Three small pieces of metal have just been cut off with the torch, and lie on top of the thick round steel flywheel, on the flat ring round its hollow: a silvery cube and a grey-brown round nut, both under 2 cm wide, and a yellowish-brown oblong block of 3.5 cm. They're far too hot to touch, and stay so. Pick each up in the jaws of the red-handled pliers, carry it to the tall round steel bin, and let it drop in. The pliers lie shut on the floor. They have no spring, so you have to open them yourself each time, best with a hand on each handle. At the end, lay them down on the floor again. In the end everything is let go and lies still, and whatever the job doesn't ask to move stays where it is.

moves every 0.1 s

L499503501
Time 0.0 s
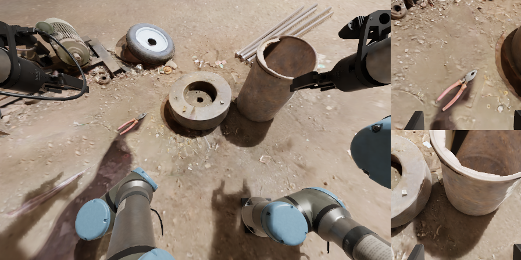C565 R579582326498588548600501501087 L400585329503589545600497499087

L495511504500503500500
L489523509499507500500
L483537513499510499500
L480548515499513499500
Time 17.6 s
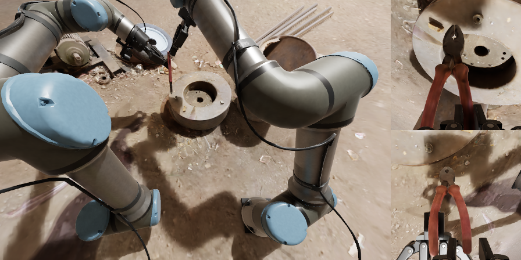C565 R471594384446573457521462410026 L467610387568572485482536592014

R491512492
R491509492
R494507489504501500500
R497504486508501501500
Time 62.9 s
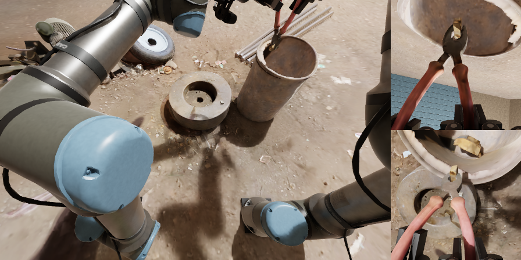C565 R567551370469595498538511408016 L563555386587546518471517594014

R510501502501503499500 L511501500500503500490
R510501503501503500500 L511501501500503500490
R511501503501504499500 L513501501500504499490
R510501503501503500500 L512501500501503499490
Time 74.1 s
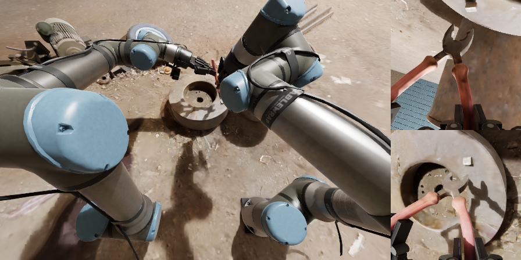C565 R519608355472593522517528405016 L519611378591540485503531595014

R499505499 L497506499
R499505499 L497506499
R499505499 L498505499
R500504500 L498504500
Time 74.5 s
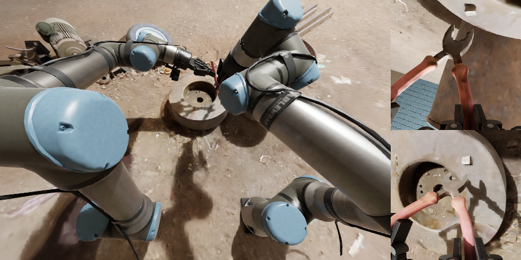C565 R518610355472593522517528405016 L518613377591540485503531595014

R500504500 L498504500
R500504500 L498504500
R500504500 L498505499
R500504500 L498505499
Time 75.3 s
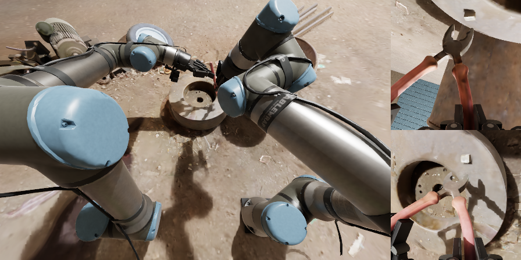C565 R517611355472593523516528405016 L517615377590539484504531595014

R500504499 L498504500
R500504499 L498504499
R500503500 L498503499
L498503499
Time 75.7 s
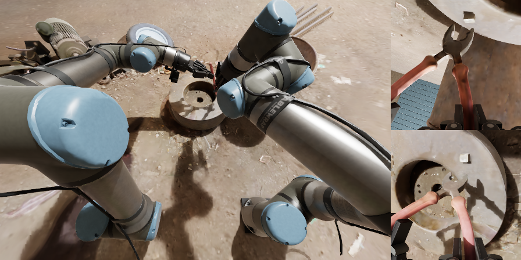C565 R517612354472593522516528405016 L517616377590539484504531595014

L499502500
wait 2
R502501500 L501502500
R503503500 L502503500
R507506500501501500500 L507506501499501500490
R509507500 L510508500499502500490
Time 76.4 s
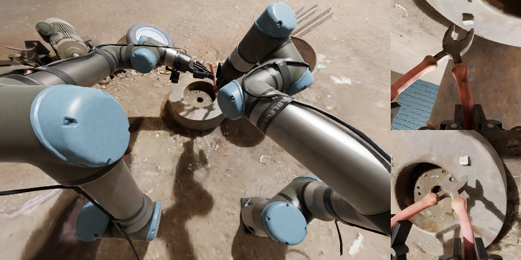C565 R518614355472593523515528405016 L518617377590540483504531595014

R508506500 L510506501
R507505500 L508505501
R506506500 L508506501500502500490
R507507500500501500500 L509507501
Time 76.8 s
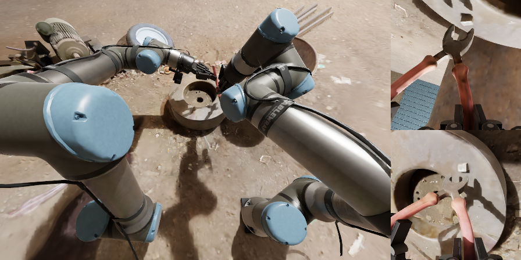C565 R521616355472593524515529405016 L521619378590539481506532595014

R506507500 L507507500
R505508500 L505507500
R504508500 L504508500
R503507500 L504508500
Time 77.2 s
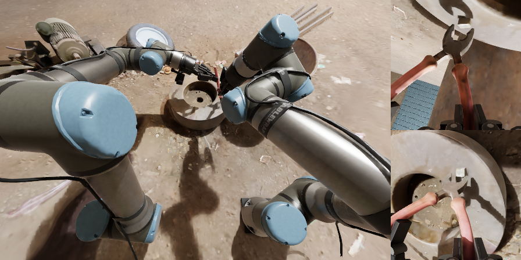C565 R522619355472593524514529405016 L522622378590540481506532595014

R502505500 L503505500
R502505500 L502504499
R501505500 L502504499
R502505500 L502505499
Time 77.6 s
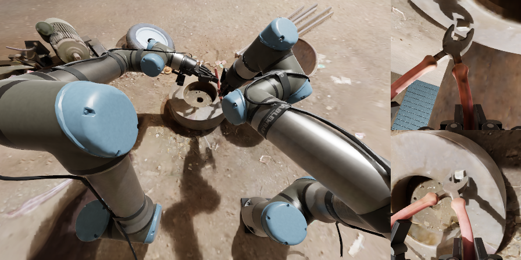C565 R523620355472593524514529405016 L523623378590540481506532595014

R501504500 L502504500
R501504500 L502503500
R500502500 L501502499501500500490
R500501501498501500500 L501500498502500500490
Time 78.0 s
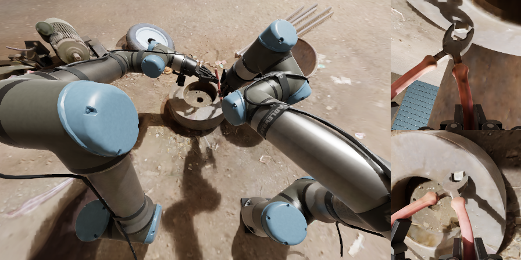C565 R523621355472593524514528405016 L523624378590540481506531595014

R500499502497501500500 L500499497503499500490
R500498503496501500500 L501498497503499500490
R500498503497501499500 L501498497503499500490
R500499503497501499500 L501498497503500500490
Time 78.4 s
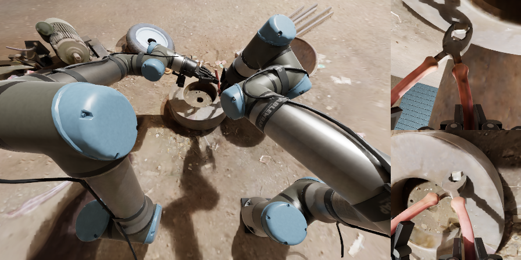C565 R523621356473594520513524404016 L523624377590540483505528596014

R500499503 L500498497503499500490
R499499502497501500500 L500498497503499500490
R499498502 L500498498
R499498503497501500500 L500498498503500500490
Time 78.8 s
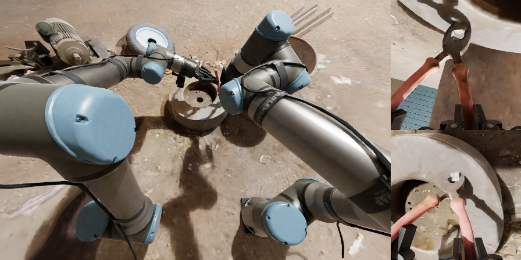C565 R523621356474595518512521403016 L523624377590541486504524597014

R499498503497500500500 L500498497
R499498504497501500500 L500499496503499501490
R500497504498501500500 L501499496502499501490
R500497505498501500500 L501499496503499500490
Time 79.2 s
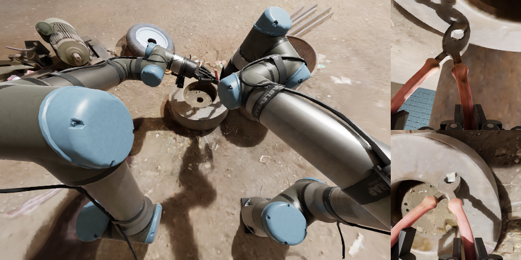C565 R523621357475596514511517402017 L523623376590542488503521598014

R500497505 L502499496
R500498504 L502500496
R501498504 L502499497
R501498504 L502500496
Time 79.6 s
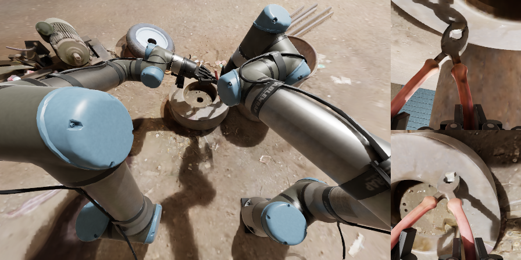C565 R522621357474596512511515402017 L523623376590542489503519598014

R501498504 L502499496
R501498504 L502500497
R501498504 L502500497
R501498504 L502499497
R501498504 L502499497
R501498504 L502499497
R501498504 L502499497
R501498504 L502499497
R501498504 L502499497
R501495503503500500500 L503496497499501500490
R501491502504500501500 L503493498498501500490
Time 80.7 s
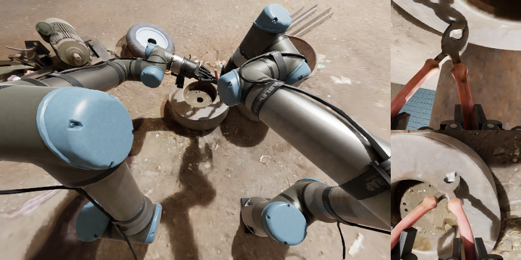C565 R522620357474596513511516402017 L523623376590542489503520598014

R503486502504500500500 L504487499497501500490
R505484502 L506485500
R507483502 L508483500
R508483503 L509483500
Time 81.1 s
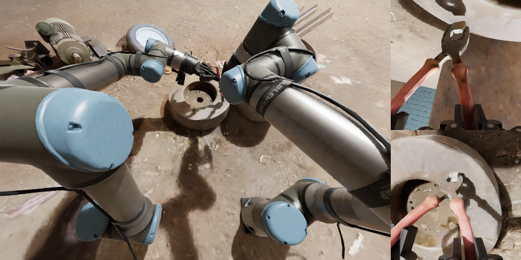C565 R524615357474596515511518402016 L524618377590542487504522597014

R508483503 L509483500
R508483504 L509483501
R505489503 L507489500
R503494502 L504494499
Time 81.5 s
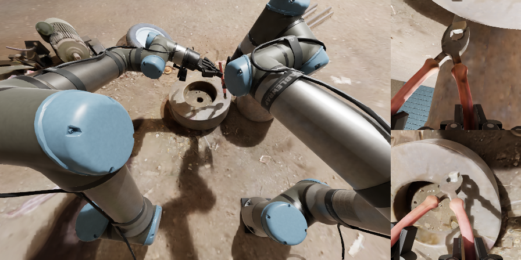C565 R526611358474595515511518402016 L527614378590542487503522597014

R501498501 L502498498
R501498501 L502498498
R500498501 L502498498
R500498501 L502498498
R501498501 L502498498
R501498501 L502498498
R501498501 L502498498
R500498501 L502498498
R500498501 L502498498
R500498501 L502498498
R501498501 L502498498
R501492501502498500500 L502492498
R502486500502497500500 L502486497500498499490
R503483500502497500500 L502483497
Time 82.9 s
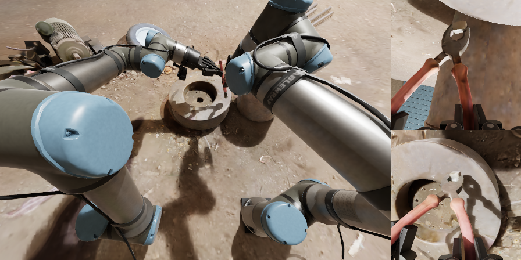C565 R526608358474595516514520403016 L527611377590541488502522597014

R503483500501497499500 L502483497500497499490
R503483501501497499500 L502482498500497499490
R503481501501497499500 L502481498501496499490
R503482500501497499500 L502481497501497498490
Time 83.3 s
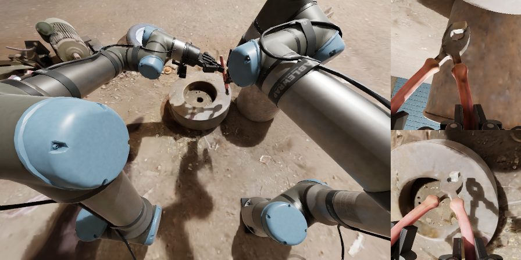C565 R528603358475596515517520403016 L527606377591541492498522598014

R503481500501496499500 L502481497501497498490
R503481500501496499500 L502482497500497498490
R503481500501497499500 L502482497500496499490
R503482500501497499500 L502482497500497499490
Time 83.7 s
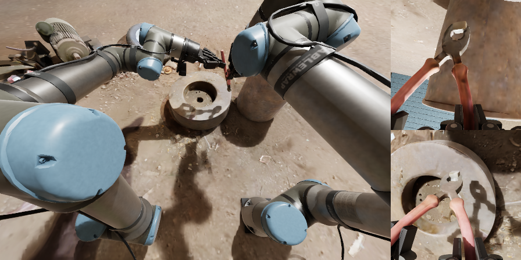C565 R529597357476596514522520404016 L527600377592539497495521598014

R503482500501497499500 L502482497500497499490
R503482500501496499500 L502482497500497499490
R503482501501497499500 L502482497501497498490
R503482500501496499500 L502482497501497498490
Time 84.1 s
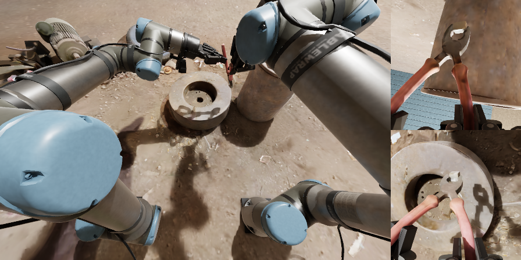C565 R529591357476596514526520406016 L527594377593538501491521597014

R503483500501497499500 L502483497501497498490
R503482501501496499500 L502482497500497499490
R503482501501497499500 L502483497500497499490
R503482501501496499500 L503482497500497499490
